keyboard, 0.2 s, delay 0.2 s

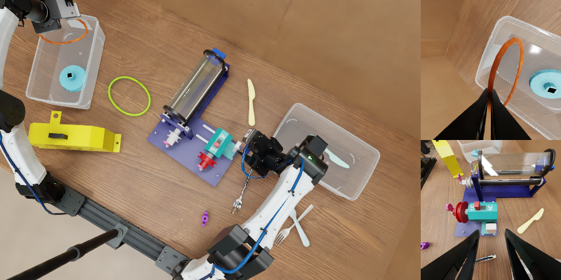R 102 800 107, -61 67 42, 57 0 82, 43. L -483 788 507, -10 92 39, 23 40 -89, 6. Camera 959, 0 99 16, 100 0 0

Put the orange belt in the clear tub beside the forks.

L> f8 w1 x6
